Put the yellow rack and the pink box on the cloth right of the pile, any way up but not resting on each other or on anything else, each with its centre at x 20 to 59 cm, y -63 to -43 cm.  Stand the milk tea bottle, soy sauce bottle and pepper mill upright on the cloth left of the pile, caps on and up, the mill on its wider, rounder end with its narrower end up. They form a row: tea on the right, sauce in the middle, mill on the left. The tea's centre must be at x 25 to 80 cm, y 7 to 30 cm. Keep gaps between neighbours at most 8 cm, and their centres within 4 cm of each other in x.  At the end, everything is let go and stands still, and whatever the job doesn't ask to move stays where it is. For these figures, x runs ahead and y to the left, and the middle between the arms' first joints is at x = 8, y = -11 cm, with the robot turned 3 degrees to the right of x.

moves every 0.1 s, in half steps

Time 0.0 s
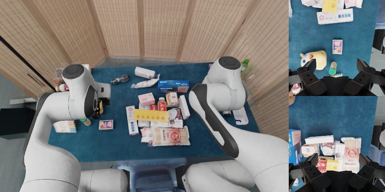C563 R567689332500600500506500400085e574607214 L439687328499600504508504400085e449607206

R484510502
R467520504500502500500
R428542510500506498500
R404558515500508498500
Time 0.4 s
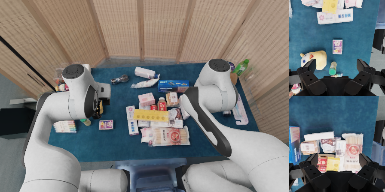C563 R557695333501600500503500400085e573605218 L439687328499600504508504400085e449607206

R379570518500508498500
R375574520498508498500
R375574520498508498500
R373574521500508498500
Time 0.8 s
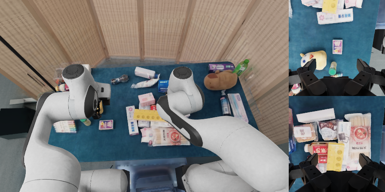C563 R531710337502600500498500400085e569600234 L439687328499600504508504400085e449607206

R373572521500510498500
R371574519500510496500
R395578520498506496500
R417586519500506498500
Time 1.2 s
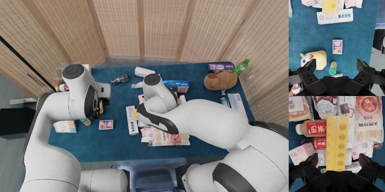C563 R507726339504600499492499400085e561599256 L439687328499600504508504400085e449607206

R466572512
R491552507
R506518503
R502504502
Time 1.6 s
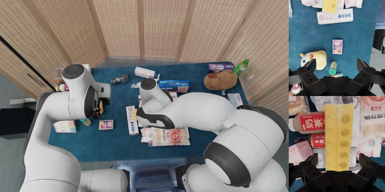C563 R504735340504600499491500400085e558601267 L439687328499600504508504400085e449607206

hold
hold
R500516500498502496500
R500532502499504492500
R500552502497504492500
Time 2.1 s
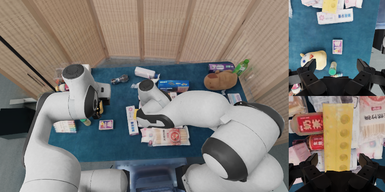C563 R504739340508600498489499401085e558602271 L439687328499600504508504400085e449607206

R502558504498502496500
R504546504
R504534502
R502524500
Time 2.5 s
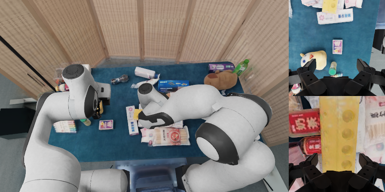C563 R505748341509600498488499401085e556605279 L439687328499600504508504400085e449607206

R502524498
R502516500500500500460
R502506502500500500460
R500498502500500498460
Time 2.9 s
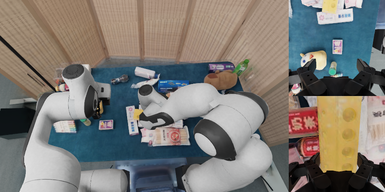C563 R505751341509600498488499401069e556606282 L439687328499600504508504400085e449607206

R500498500500500498460
R502500498500500500460
R502500500500500500460
R502500500500500500460
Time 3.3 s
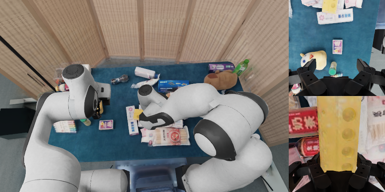C563 R505751341509600498488499401066e556606281 L439687328499600504508504400085e449607206

R502486500
R502472500
R512440499
R523418497
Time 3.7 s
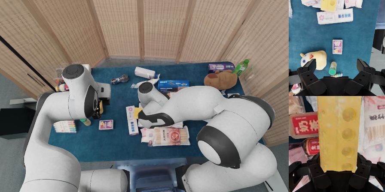C563 R507743341510600498488499401066e557603275 L439687328499600504508504400085e449607206

R569432492498480502490
R606460490498458504490
R636496492497454506490
R635500496499456508490
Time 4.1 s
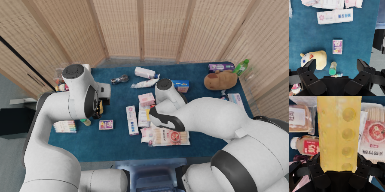C563 R529736340508600499516497401066e563599258 L439687328499600504508504400085e449607206

R631498495499456506490
R632496493499456506490
R633498495499456506490
R633498495499456506490
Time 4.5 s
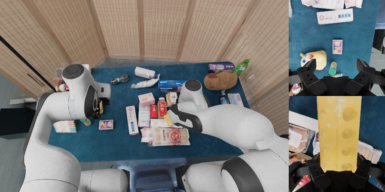C563 R557735338504600499548497412066e568598250 L439687328499600504508504400085e449607206

R635498498502456504490
R635498496500456504490
R631516495500450504490
R627530497499442506490
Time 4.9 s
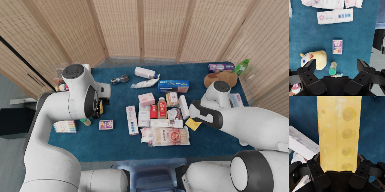C563 R585737337501600500576499435066e574599250 L439687328499600504508504400085e449607206

R597570499500466504490
R570594502500492500490
R528592505
R507572509
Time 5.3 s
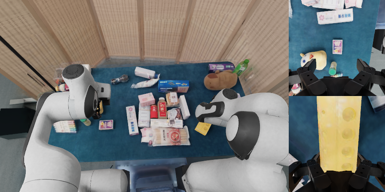C563 R597754336501600499582499442066e577601270 L439687328499600504508504400085e449607206

R499540508
R501534506
R502526504
R500522504
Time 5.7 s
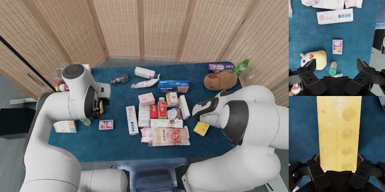C563 R597761336501600500582499442066e576604280 L439687328499600504508504400085e449607206

R500516504
R502514502
R502508504
R502502504
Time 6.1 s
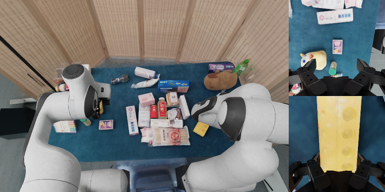C563 R597763336501600500582499442066e576605283 L439687328499600504508504400085e449607206

hold
hold
R500506502
R500512502
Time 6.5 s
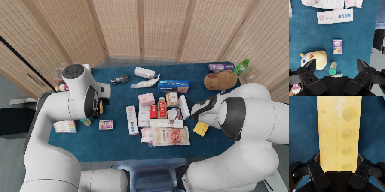C563 R597763336500600500582500442066e576605283 L439687328499600504508504400085e449607206

R500512502
R502514502
R500500500
hold
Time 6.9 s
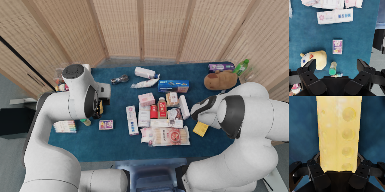C563 R597764336500600500582500442066e577606284 L439687328499600504508504400085e449607206

hold
hold
R500498500500500500519
R500498500500500500519
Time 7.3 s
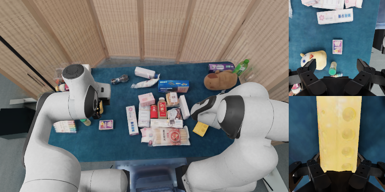C563 R597764337500600500582500442069e576606284 L439687328499600504508504400085e449607206

R500498500500500500519
R500498498500500500513
hold
hold
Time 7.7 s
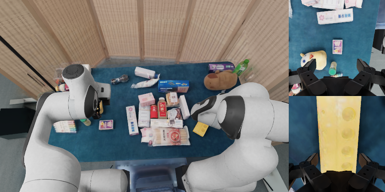C563 R597764336500600500582500442085e576606284 L439687328499600504508504400085e449607206

hold
R500484500
R500470500
R498430500
